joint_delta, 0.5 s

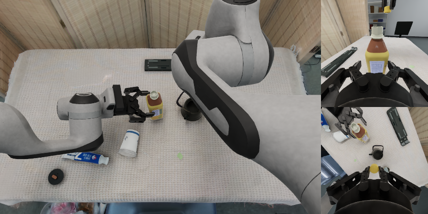R joints -18 -4 24 -125 2 119 -94, 510 -195 273, -3 0 -100, 81 -59 -2, 28. L joints 46 47 -58 -127 -70 148 102, 540 -11 107, 16 -92 -36, -99 -16 -1, 85. Camera 209 -41 855, 39 -1 -92, -6 -100 -2

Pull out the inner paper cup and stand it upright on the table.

R494480487471506523477472 L556325510459756341487499
